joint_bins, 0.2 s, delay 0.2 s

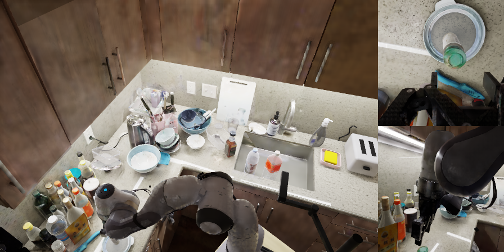R joints 12 11 18 -117 -4 138 -2, 544 308 178, 14 10 -99, -57 82 0, 64. Camera -111 442 1356, 51 -53 -68, -72 -69 0

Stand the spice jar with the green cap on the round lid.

128 128 128 128 128 128 128 187
